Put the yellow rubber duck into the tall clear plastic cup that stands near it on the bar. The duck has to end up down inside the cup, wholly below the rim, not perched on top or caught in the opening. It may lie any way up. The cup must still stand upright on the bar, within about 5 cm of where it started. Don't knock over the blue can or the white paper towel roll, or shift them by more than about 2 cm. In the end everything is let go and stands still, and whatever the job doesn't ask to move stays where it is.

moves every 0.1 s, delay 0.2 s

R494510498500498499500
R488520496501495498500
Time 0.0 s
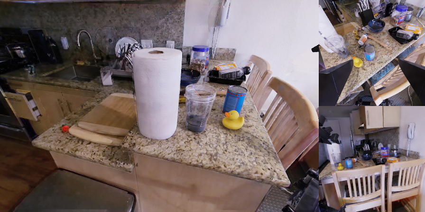C532 R610523362454563562580499561087

R480536493502492497490
R474545491502490496490
R469553491502487495489
R468554492503486495500
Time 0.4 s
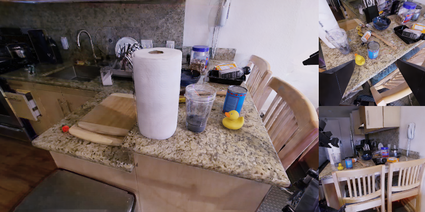C532 R603536359450564558573495568072

R467554496503486495489
R466553498503487495500
R469546504502492497494
R472541508501496498500
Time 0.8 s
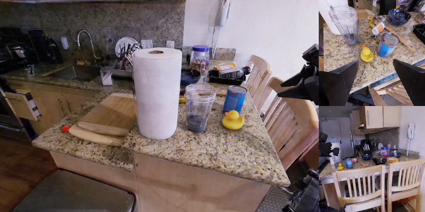C532 R590558357444566550558488581057

R479527510500498499500
R485518509
R492507505
R497502502
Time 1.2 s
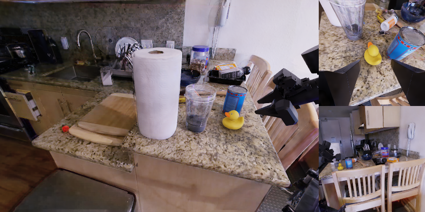C532 R581571360443567548554486583058

hold
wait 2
R494506505501499500500
R487512510
R481519514
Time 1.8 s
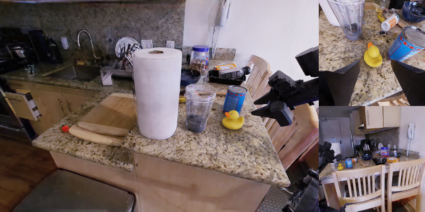C532 R579572361443567548553486583058

R478522517
R480520514500500501496
R484516512
R489511508500500500495
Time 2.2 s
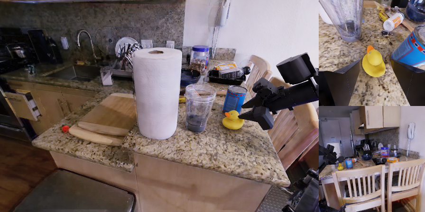C532 R572580367442566548553485584057

R492508507
R496504504500500500460
R498502501500500500460
R499499500500500500472
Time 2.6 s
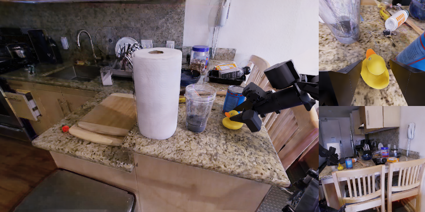C532 R568584370442566548553486584037

R500500500500500500486
R500500500500500500489
R500500500500500500489
R500487500500500500489
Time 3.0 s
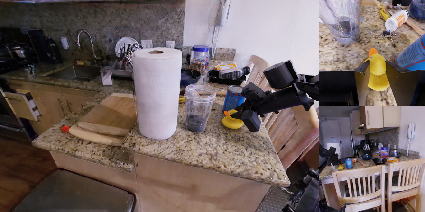C532 R568584370442566548553486584021

R500474499499500500490
R496452498497501500490
R493439498496502499490
R488431496494502499490
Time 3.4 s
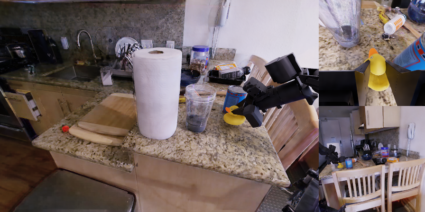C532 R568575370443568547553487584021

R486432495493502499490
R483439493492502498490
R481447493492502498490
R482465494492502498490
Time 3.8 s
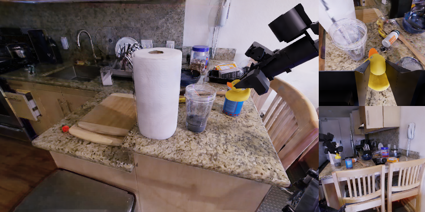C532 R562548368445573542555493583021

R485478495493502498490
R492491497495501499490
R498498499
hold
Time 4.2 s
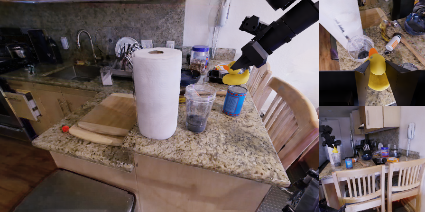C532 R556537366449578536557499582021

hold
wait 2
R487499501502499502490
R473498502504498505490
R459499503506496507490
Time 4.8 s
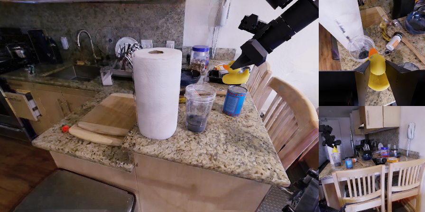C532 R555537366448577536557500582021

R452499504506495509490
R458507504504496506490
R467515503502497503490
R482525502499498498490
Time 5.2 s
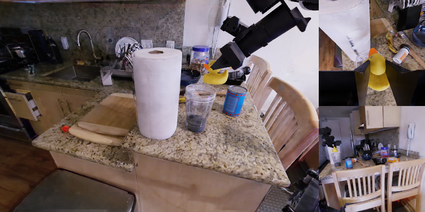C532 R537538367438569538552500585021

R493530502497500495490
R499530502496500493490
R500529501496500494490
R499526500496500494490
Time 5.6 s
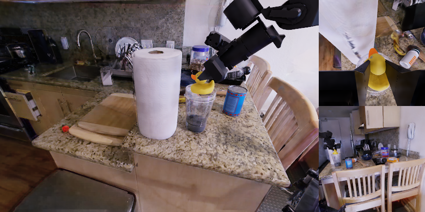C532 R533550368442573535551499586021

R499525501497500494490
R499520501497500494490
R499515502497500495490
R500508501498500497490
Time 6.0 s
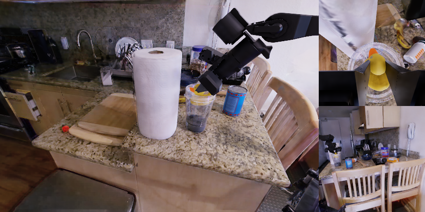C532 R532560368448579531551500586021

hold
hold
hold
R500500500500500500515
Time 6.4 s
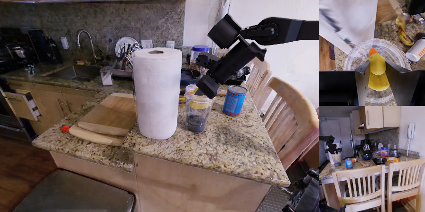C532 R532561368450581530551500586021

R500500500500500500515
R500500500500500500511
R500499500
R503490499501500501500
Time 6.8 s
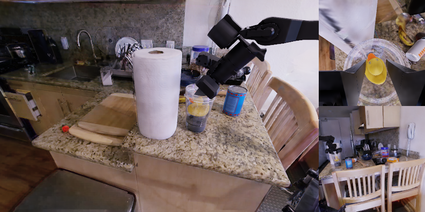C532 R532561368450581530551500586034

R505481497502500503500
R512472493501500502508
R517467490501500501508
R522469487500500499516
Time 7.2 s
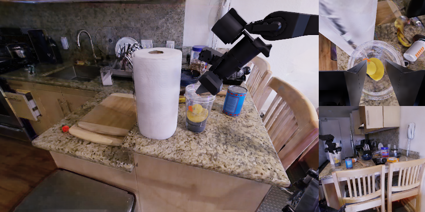C532 R534555367448579531551499586038

R524473486499500498511
R519481489498500498511
R513486492
R506494496
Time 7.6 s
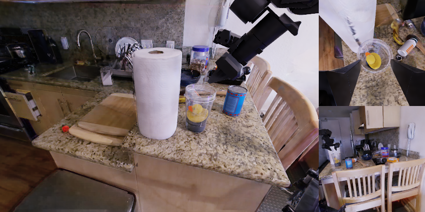C532 R543543362449580531551499586055

R501498498
hold
hold
hold
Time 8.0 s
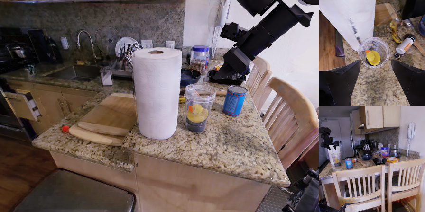C532 R544542361449581531551499586058

hold
hold
hold
hold
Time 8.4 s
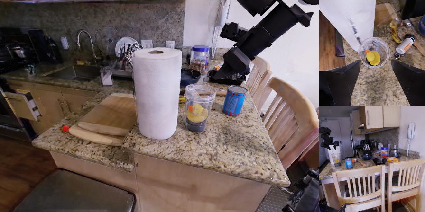C532 R544542361449581531551499586058

hold
hold
hold
hold
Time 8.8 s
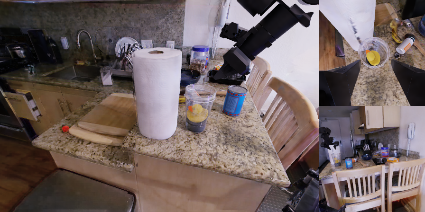C532 R544542361449581531551499586058

hold
hold
hold
hold
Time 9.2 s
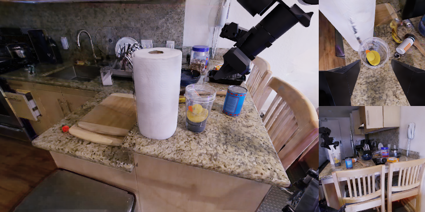C532 R544542361449581531551499586058

done
